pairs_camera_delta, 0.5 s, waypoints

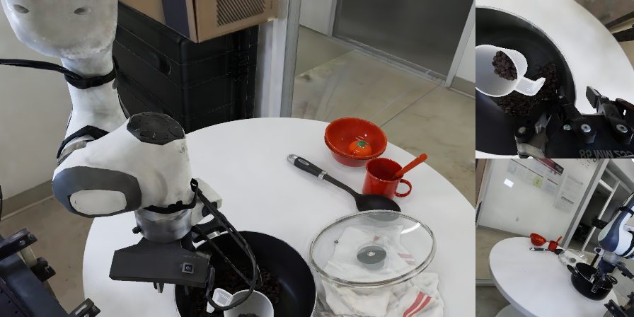R -113 225 746, -2 78 62, -100 -8 6, 43. Camera 737, 0 -77 -63

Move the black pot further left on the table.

position x=+3 y=-1 z=+3 rotation rx=+0.8 ry=+0.3 rz=-1.5 grip=-1
